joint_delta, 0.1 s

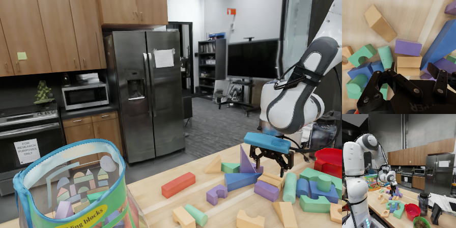R joints -15 1 10 -157 -3 160 78, 396 -31 77, 0 -1 -100, 98 18 0, 84. Camera 32 635 531, 80 -53 -28, -57 -82 -7

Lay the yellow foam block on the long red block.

R500553495500471566529500
